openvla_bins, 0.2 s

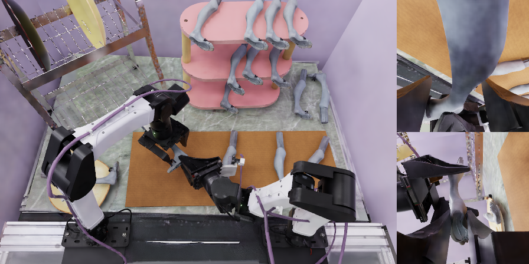R -43 87 876, -50 -68 54, -4 64 77, 22. L -74 61 906, 3 48 88, 61 -70 37, 71. Camera 944, 3 -52 -86

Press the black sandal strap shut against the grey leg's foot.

128 128 128 128 128 128 0 131 129 127 128 128 128 208
